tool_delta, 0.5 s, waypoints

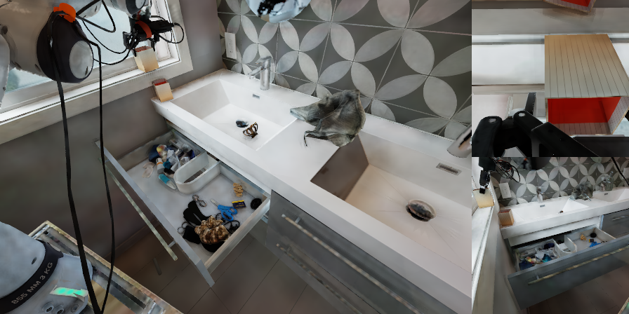R -431 251 963, -31 90 31, -72 0 -70, 87. Camera 447, -4 69 72, 100 6 0

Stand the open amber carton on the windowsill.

R512500404500500500501
